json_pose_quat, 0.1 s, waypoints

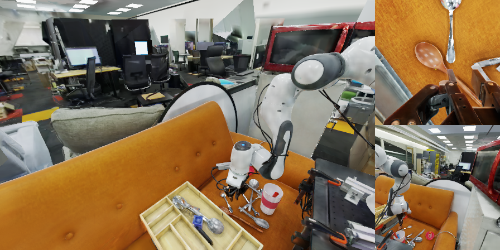R 471 33 156, -2 4 -100, -67 -75 -1, 27. Camera 335 585 903, 54 -68 -49, -79 -61 -3
{"arm": {"position": [0.471, 0.033, 0.156], "rotation": [0.013, -0.934, 0.356, 0.017], "gripper": 0.027}}

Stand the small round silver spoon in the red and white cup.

{"arm": {"position": [0.473, 0.040, 0.123], "rotation": [-0.004, -0.939, 0.344, -0.013]}}
